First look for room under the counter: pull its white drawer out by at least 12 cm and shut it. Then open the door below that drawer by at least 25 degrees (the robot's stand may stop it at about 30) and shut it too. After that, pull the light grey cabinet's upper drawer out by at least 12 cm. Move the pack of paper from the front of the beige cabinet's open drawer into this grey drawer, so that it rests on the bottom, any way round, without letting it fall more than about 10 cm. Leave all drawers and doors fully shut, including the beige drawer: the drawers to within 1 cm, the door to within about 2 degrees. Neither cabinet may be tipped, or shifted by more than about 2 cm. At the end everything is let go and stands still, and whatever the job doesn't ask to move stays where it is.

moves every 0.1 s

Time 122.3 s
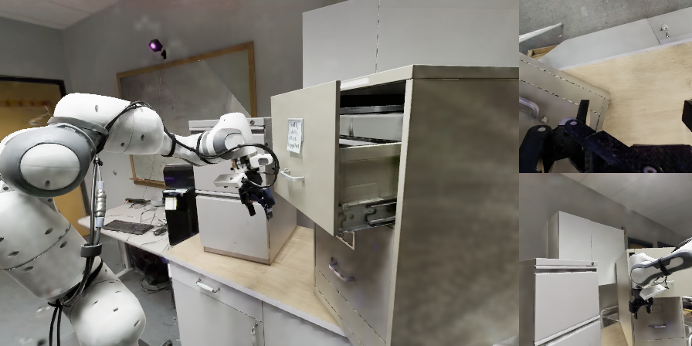C513 R501586443523597498437516576087e406516354

R489507510495496496493
R478514521489492491493
R464523532483487485489
R456530540479484481500
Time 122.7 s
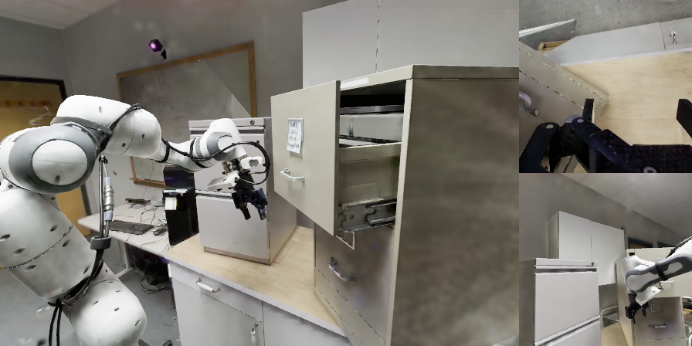C513 R494590449532594490433530568077e406516357

R454536541479483479491
R455539538479482478500
R458541535480481477491
R460542532481480477495
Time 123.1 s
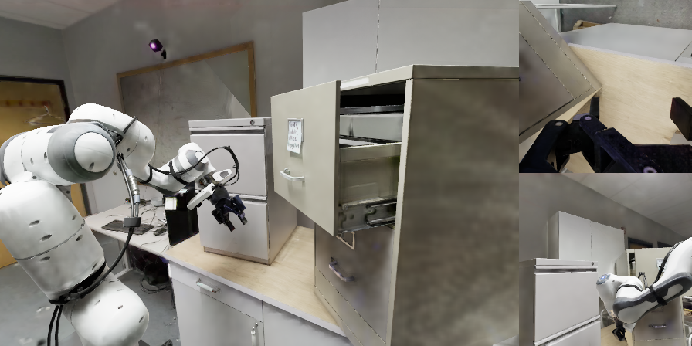C513 R478603462555581480431558543068e407516365

R460545530483479477490
R460546529484478477495
R458549528485477478490
R457552529486476478495
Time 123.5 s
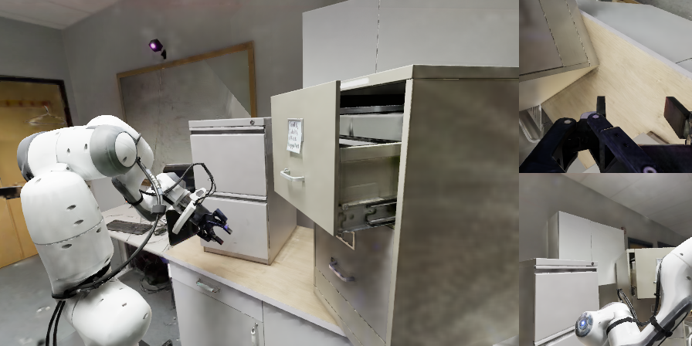C513 R466616470574565484437576518060e409516375

R456555529489475479489
R455559529490473480493
R453562528492472482489
R452564527494472484494
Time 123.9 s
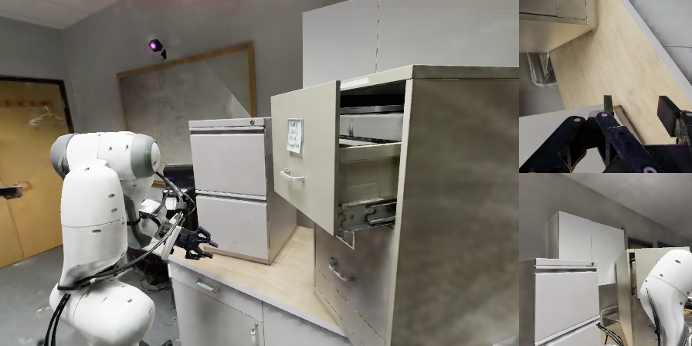C513 R450636479588547505454588489045e414521393

R451566525496473487490
R451566524497473489495
R450567523499474491493
R451567522500475492500
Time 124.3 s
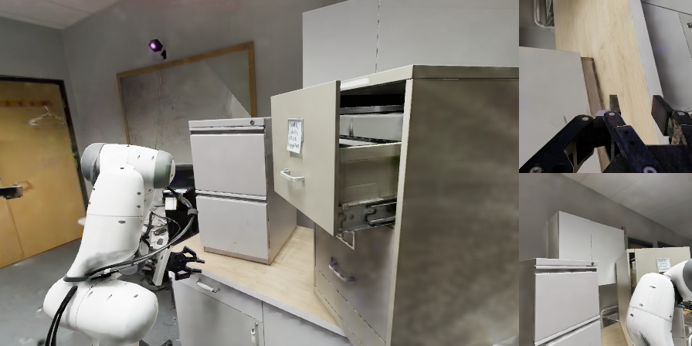C513 R434656485587539530468591473036e416532411

R453569521502476494500
R454571522503478496500
R463566524504482498500
R472561525505485499500
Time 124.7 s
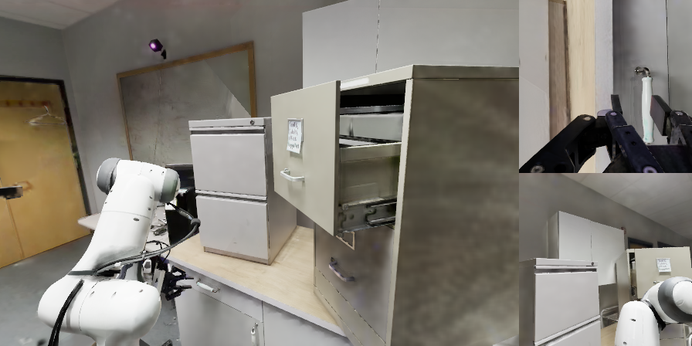C513 R420677490578537551478592467035e413545426

R487552528505490499500
R499545531505493499500
R503528525505496499500
R503514518504498499500
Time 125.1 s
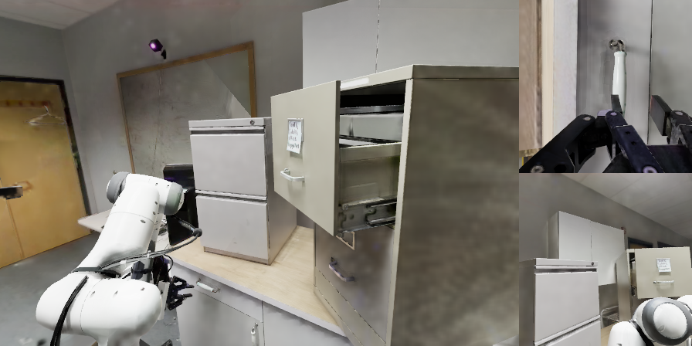C513 R418691496573537557480592467035e413556433

R501504511504499499500
R499497508504500499500
R499495506504500499500
R499495505503500499500
